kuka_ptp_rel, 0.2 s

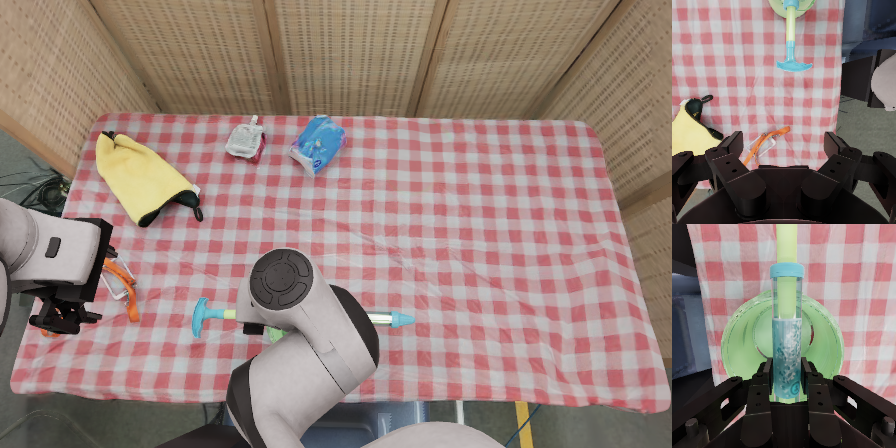R joints 32 -5 9 -150 0 145 -97, 331 27 144, 1 -2 -100, 100 4 1, 26. L joints 19 -39 -6 -151 -4 113 58, 334 319 313, 0 0 -100, -100 -3 0, 85. Camera 243 -29 861, 36 2 -93, 7 -100 1

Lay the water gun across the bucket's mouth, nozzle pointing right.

R: PTP_REL {A1 0.00, A2 0.01, A3 0.05, A4 0.06, A5 0.05, A6 -0.01, A7 0.05}
R: GRIP(0.0)
L: GRIP(84.9)
